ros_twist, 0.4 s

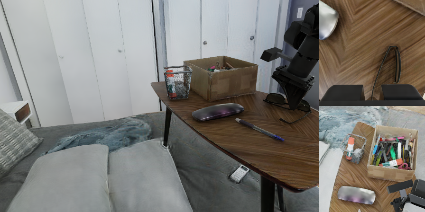R 384 -76 25, 28 19 -94, 46 -89 -4, 1. Camera -58 474 304, 88 -26 -39, -31 -95 -6

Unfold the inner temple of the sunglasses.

twist: {linear: {x: 0.013, y: 0.063, z: -0.001}, angular: {x: 0.11, y: 0.05, z: -0.68}}
gripper: {position: 0.000}
